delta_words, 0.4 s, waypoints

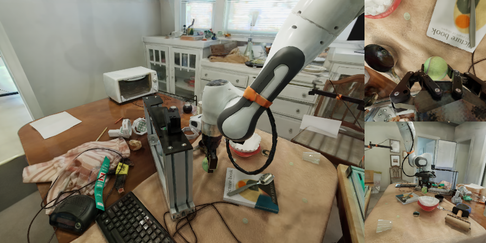R 103 517 528, -1 100 0, 3 0 -100, 63. Camera 573, -1 51 86, 100 1 0

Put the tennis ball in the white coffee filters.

R right 84 up 88 away 60 ccw 1 tipright 1 close 40
